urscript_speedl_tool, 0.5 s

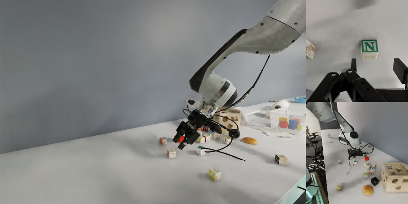R 113 310 618, -61 78 -14, 22 0 -98, 62. Camera 372, 0 19 98, 100 -1 0

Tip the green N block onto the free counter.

speedl(in_tool([0.009, -0.001, 0.045, 0.00, 0.00, 0.00]), a=5)
rq_move(74)
